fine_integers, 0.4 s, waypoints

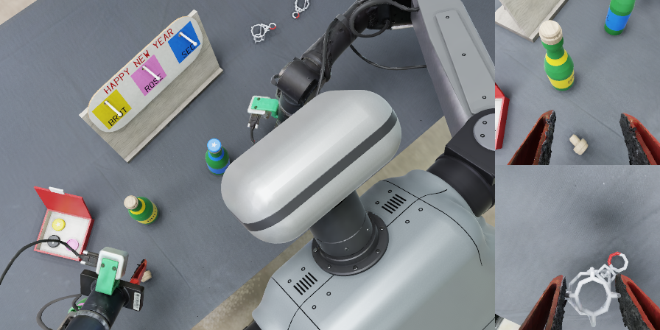R 275 -155 85, -2 5 -100, 52 -85 -6, 34. L 254 268 190, 40 -58 -71, -82 -57 0, 46. Camera 90 121 1064, 18 -15 -97, -64 -76 0
27521,-15532,8488,-29710,-8276,110,3374,25377,26787,19046,23163,-12098,9542,4591

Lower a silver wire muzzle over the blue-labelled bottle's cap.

32642,-12218,10930,-27231,-12194,4253,0,25382,26793,19046,23176,-12100,9546,4570
